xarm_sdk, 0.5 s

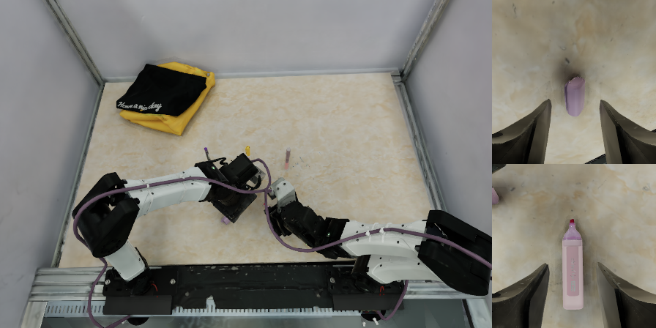R 179 -78 46, 66 49 -57, 59 -81 0, 46. L 192 58 43, 19 -18 -97, -69 -72 0, 46. Camera -162 -26 962, 49 4 -87, 0 -100 -4
right.set_servo_cartesian([179.0, -78.0, 45.7, -179.7, -55.3, 36.1])
right.set_gripper_position(444)
left.set_servo_cartesian([191.8, 58.4, 42.7, -179.8, -15.0, -43.6])
left.set_gripper_position(442)

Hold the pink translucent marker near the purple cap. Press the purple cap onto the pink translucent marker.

right.set_servo_cartesian([178.1, -77.1, 26.3, -179.8, -54.9, 36.5])
right.set_gripper_position(445)
left.set_servo_cartesian([190.3, 58.8, 24.4, -179.8, -14.9, -44.5])
left.set_gripper_position(450)
